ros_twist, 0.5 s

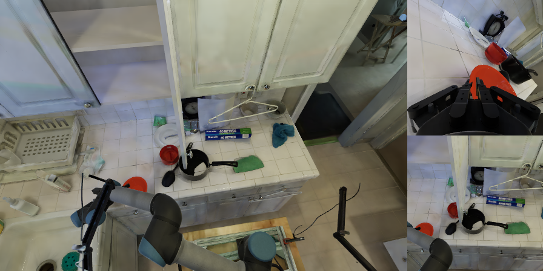R 440 635 45, 64 -68 -37, -39 -70 60, 6. Camera -95 265 1245, 56 -9 -82, -16 -99 0

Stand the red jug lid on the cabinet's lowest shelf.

twist: {linear: {x: 0.073, y: 0.107, z: 0.180}, angular: {x: 0.01, y: 0.01, z: 0.22}}
gripper: {position: 0.000}
